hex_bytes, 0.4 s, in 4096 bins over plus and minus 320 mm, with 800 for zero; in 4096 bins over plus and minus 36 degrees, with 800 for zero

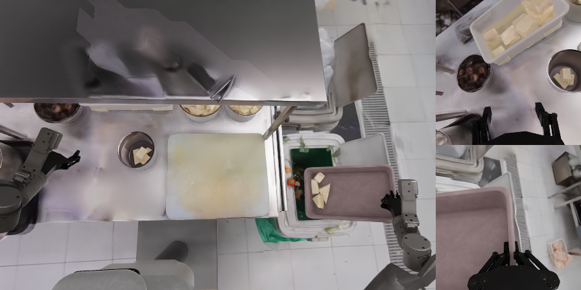R 633 860 56, 38 68 63, 89 -45 -5, 4. L -408 756 174, 2 73 68, 90 29 -34, 71. Camera 1054, 5 97 24, 100 -5 0

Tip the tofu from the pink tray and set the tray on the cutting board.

80F87084157B85959BFFF800800800800800800009
